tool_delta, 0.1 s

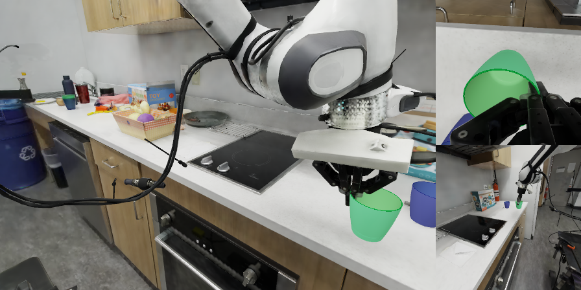R 249 255 367, 24 96 11, -76 12 64, 4. Camera 350, 0 37 93, 100 1 0

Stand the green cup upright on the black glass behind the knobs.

R498503500500500500496
